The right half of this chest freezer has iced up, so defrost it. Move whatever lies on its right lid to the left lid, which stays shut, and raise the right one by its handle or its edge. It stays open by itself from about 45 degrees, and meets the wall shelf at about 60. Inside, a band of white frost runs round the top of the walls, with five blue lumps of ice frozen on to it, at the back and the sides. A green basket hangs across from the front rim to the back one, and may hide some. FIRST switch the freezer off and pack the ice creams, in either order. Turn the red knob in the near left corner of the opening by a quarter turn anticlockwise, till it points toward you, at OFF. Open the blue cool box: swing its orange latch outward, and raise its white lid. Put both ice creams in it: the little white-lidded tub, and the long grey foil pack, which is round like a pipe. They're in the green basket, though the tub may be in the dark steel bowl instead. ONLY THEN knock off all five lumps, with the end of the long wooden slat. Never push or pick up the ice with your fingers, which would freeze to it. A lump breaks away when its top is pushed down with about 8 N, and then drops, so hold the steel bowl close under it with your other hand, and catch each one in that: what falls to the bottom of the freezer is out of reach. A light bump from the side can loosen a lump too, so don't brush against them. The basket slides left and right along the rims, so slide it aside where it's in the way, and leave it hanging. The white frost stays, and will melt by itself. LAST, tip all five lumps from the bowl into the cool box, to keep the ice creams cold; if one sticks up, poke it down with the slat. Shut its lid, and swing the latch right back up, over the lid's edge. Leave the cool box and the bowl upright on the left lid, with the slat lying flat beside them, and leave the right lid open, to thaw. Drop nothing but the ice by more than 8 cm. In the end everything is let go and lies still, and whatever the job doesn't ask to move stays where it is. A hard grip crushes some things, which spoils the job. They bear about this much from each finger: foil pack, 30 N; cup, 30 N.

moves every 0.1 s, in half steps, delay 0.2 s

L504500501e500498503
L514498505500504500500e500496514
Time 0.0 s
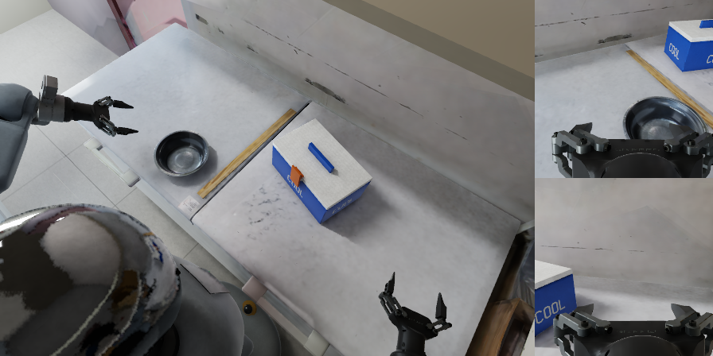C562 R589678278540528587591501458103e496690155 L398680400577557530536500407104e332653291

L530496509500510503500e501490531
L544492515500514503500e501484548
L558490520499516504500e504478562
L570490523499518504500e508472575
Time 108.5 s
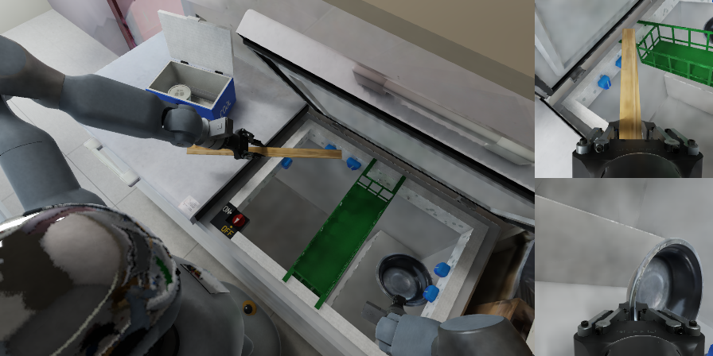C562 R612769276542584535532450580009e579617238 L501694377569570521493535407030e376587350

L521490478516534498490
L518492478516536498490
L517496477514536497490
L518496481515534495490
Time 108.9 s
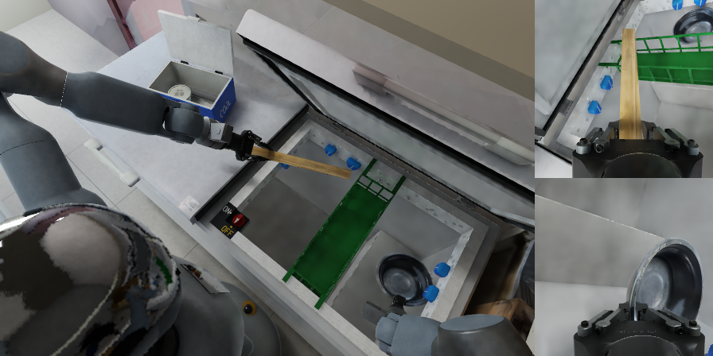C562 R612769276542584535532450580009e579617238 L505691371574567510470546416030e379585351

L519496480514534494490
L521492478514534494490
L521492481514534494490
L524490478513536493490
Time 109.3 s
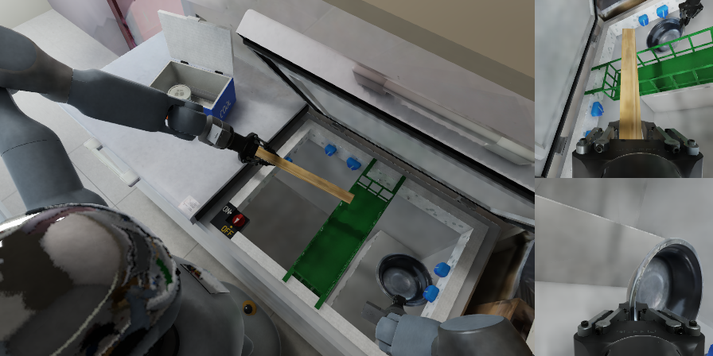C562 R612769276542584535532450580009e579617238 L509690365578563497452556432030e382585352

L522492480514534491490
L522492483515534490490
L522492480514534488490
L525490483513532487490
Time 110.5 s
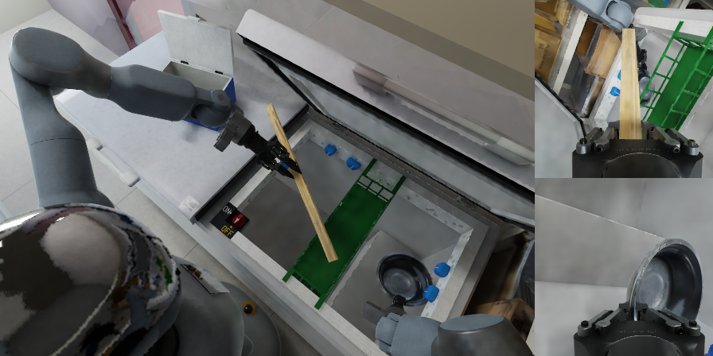C562 R612769276542584535532450580009e579617238 L523683347577547457447585498030e393595362

L528498471519520477490
L529498470521518476490
L531498466524518476490
L530498463525516474490
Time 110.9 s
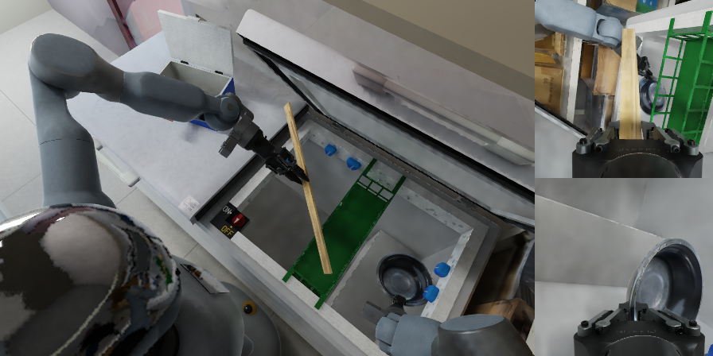C562 R612769276542584535532450580009e579617238 L529682341577541451464591520030e397600364

L532498458525514474490
L530502457526512475490
L533500454526512475490
L533500454526510475490
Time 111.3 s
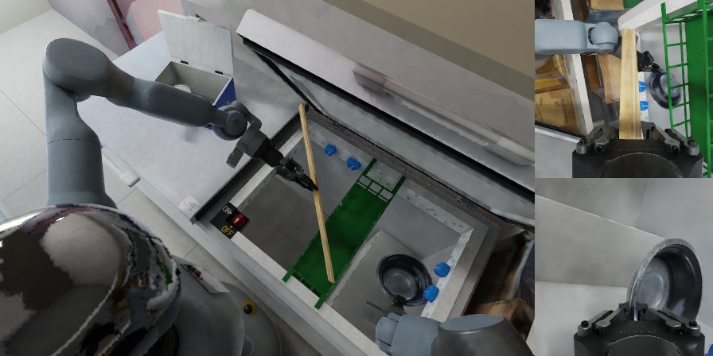C562 R612769276542584535532450580009e579617238 L536682335579536451485590541030e401604366

L537500456529510478490
L540498455531510480490
L546496458531510480490
L546498461531510480490
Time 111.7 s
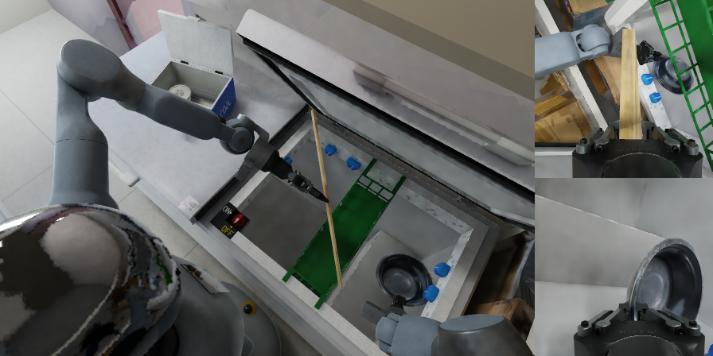C562 R612769276542584535532450580009e579617238 L544682326582533453503580560030e408604367

L553496462532510481490
L557496461534508482490
L562494462532508481490
L562496465531508482490
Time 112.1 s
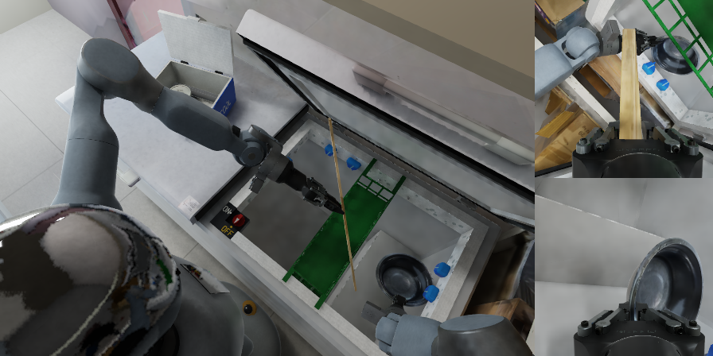C562 R612769276542584535532450580009e579617238 L555681319583533455518561577030e419603367

L541500481520504488490
L542498482520504488490
L555500475525504485490
L548498474520504488490
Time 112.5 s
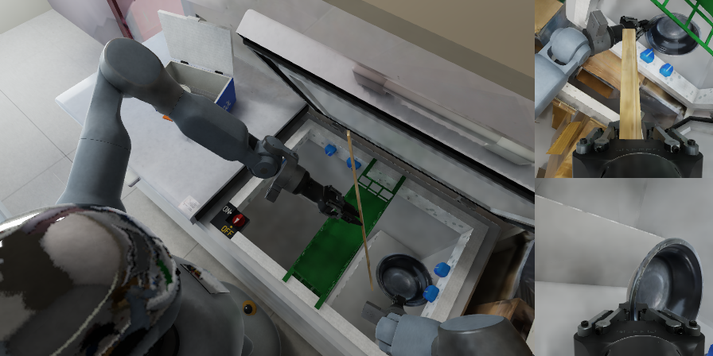C562 R612769276542584535532450580009e579617238 L564680313584532457527545585030e431601365

L546500475518502487490
L556502474524502484490
L552504467520504486490
L555502469517504486490
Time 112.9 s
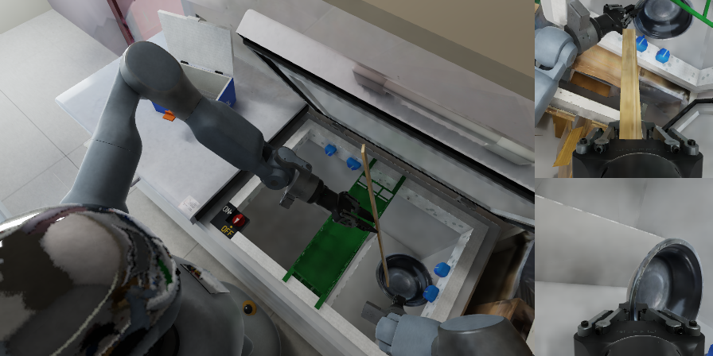C562 R612769276542584535532450580009e579617238 L575680306586530459533527590030e442601362

L559504468517502486490
L559504462517502486490e551538488
L541502478511500488490e521546504
L534502485506498491490
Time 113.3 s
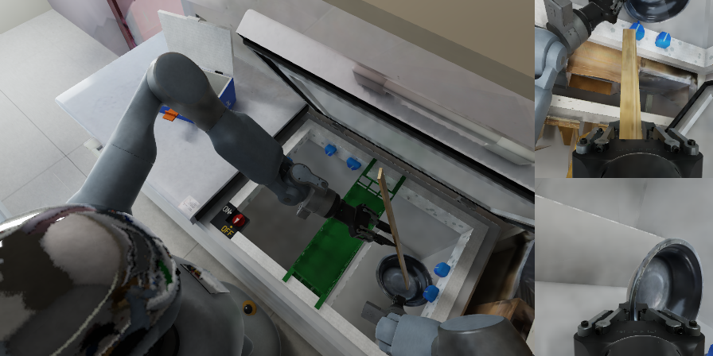C562 R612769276542584535532450580009e579617238 L586681298588526460538511592030e454603358

L534502482507500493490
L534500480507500493490e517542500
L528500488504498493490e504552510
L523502494
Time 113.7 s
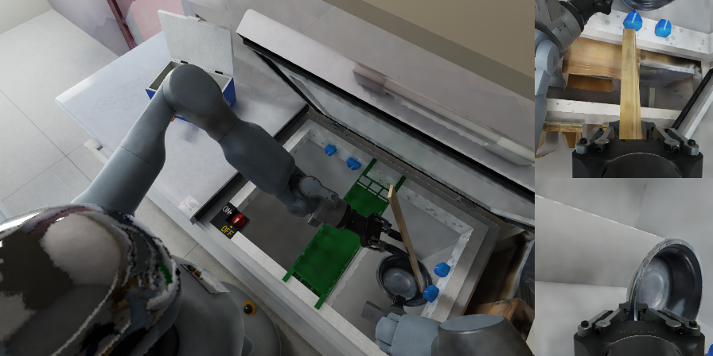C562 R612769276542584535532450580009e579617238 L592681294589524461539504592030e459609357

L517502494501498496490
L515500495
L513502496503500497490e497538509
L514502497e493544510
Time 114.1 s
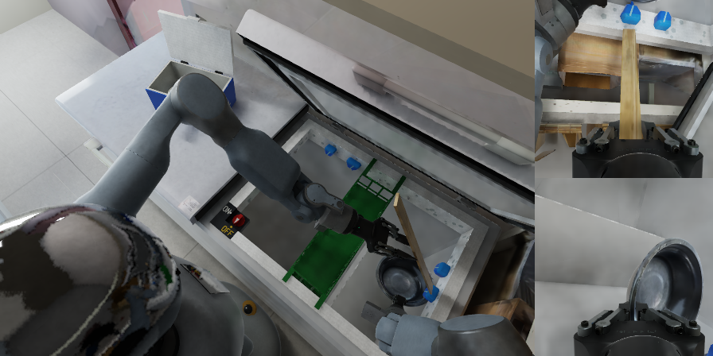C562 R612769276542584535532450580009e579617238 L595681292590522462539503592030e460616358

L514500500500498497490
L513498498
L508500500
L506500503e497516503
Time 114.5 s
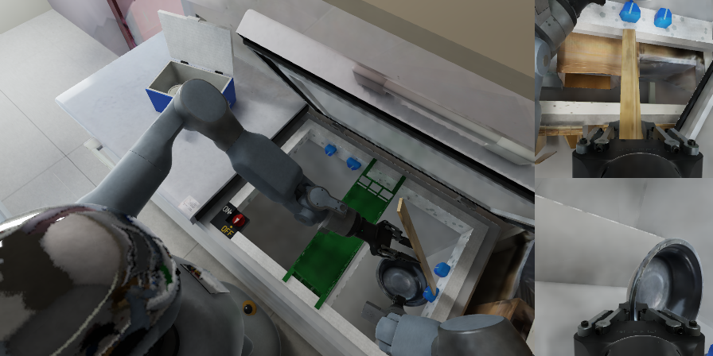C562 R612769276542584535532450580009e579617238 L597682290590521462539500592030e460620358

L504500504e496514504
L503500506
L503500506
L503500506
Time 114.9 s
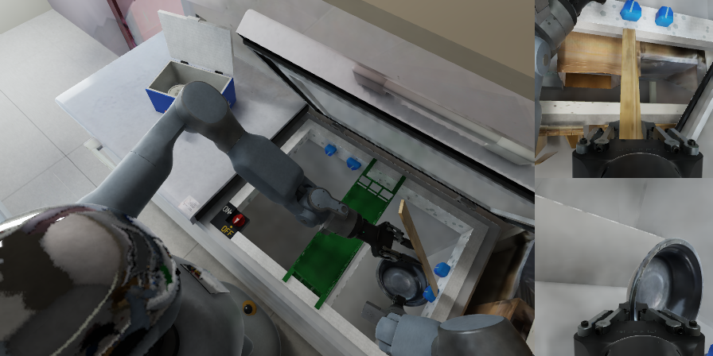C562 R612769276542584535532450580009e579617238 L597682290590521461539500592030e460621358

L501500504
hold
hold
hold
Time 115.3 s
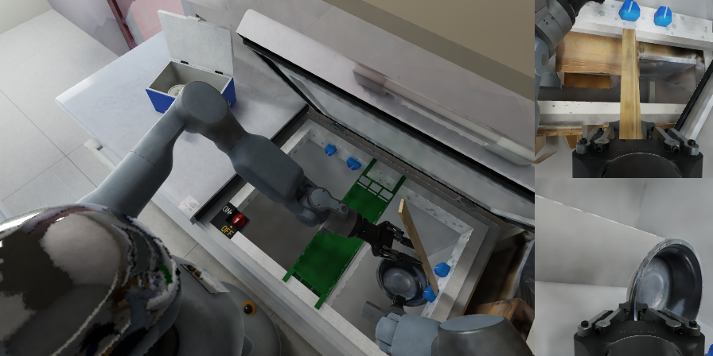C562 R612769276542584535532450580009e579617238 L598682291590521462539500592030e461622358

hold
L506518497
L510538496
L510544496
L507536501e503542500
L506526500e497542503
L504526501
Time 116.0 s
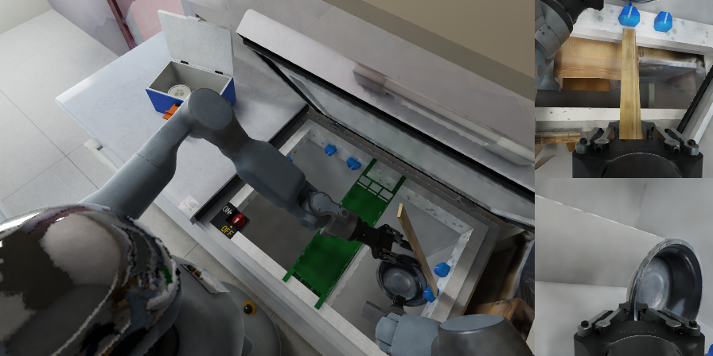C562 R612769276542584535532450580009e579617238 L600688290590521462539500592030e462627357

L506524500
L506526500
L496496499
L484466496e479484513
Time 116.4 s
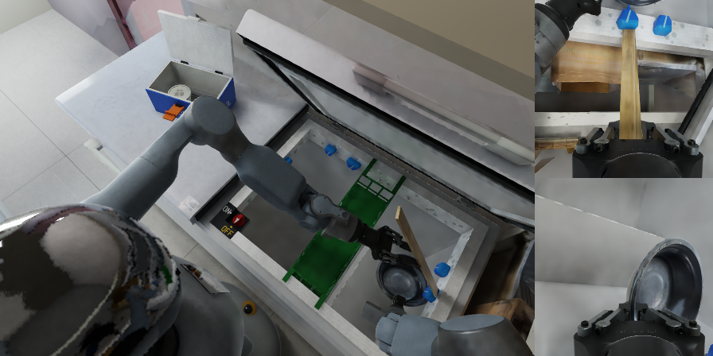C562 R612769276542584535532450580009e579617238 L601691290591519462538500592030e462631358

L481436493e472474517
L483428489
L488458489
L494484492
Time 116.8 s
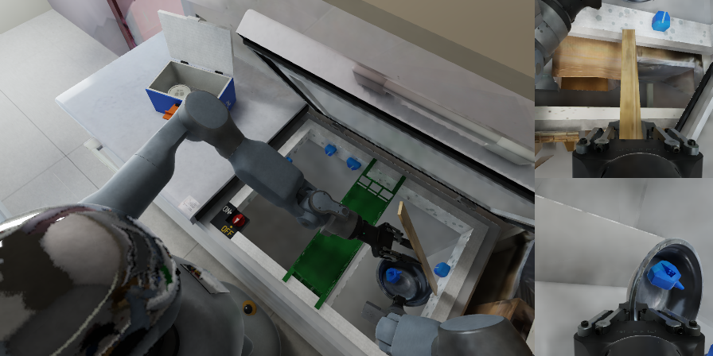C562 R612769276542584535532450580009e579617238 L598683291590521463538501592030e459629359

L496502493
L496504496
L497502497
hold
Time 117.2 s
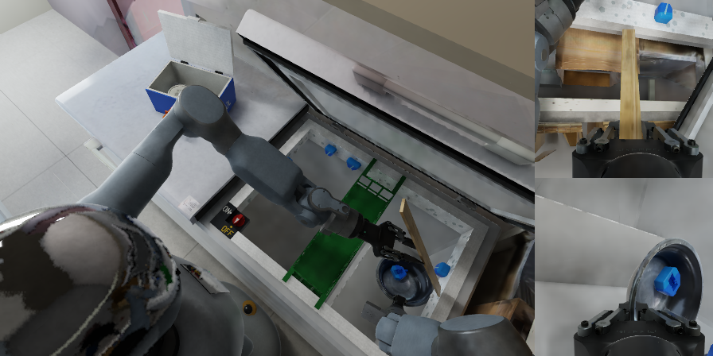C562 R612769276542584535532450580009e579617238 L598680290590520462539500592030e458627360

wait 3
R486510514 L503502517500498497490
R469518529 L505502532499494496490
R480520547501498499500 L506506542499492496490
R502518552504498496500 L506508539499492496490
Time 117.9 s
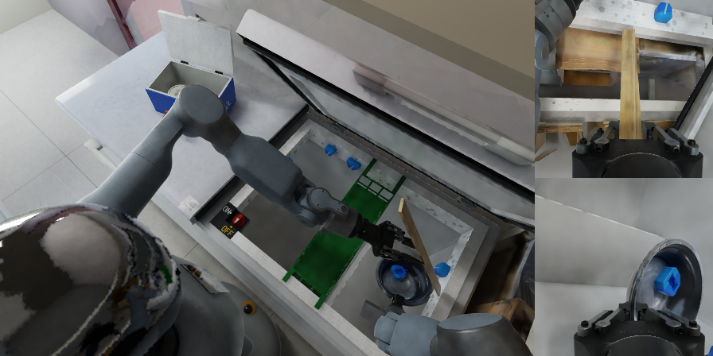C562 R610771279543584535532450580009e579619240 L598680292591519463537500593030e457627360

R529512553506498491500 L511508535499494496490
R535508547506498491500 L513510529499494496490e494526503
R532504539506500491500 L512508522e496524501
R530498521504500496500 L516508521497494497490
